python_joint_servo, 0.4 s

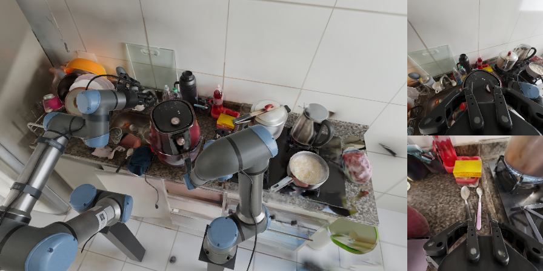R joints -50 -105 -143 6 62 42, 511 -215 57, 61 -10 -78, -17 -99 0, 30. L joints -87 -52 -121 -45 70 14, 391 99 484, 76 -31 -57, -37 -93 0, 43. Camera -301 -312 1227, 59 15 -79, 25 -97 0
right.servo_j([-0.879, -1.831, -2.501, 0.100, 1.082, 0.724])
right.gripper.move(0.030)
left.servo_j([-1.522, -0.902, -2.105, -0.790, 1.224, 0.241])
left.gripper.move(0.043)

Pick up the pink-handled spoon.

right.servo_j([-0.892, -1.871, -2.486, 0.129, 1.089, 0.711])
left.gripper.move(0.044)
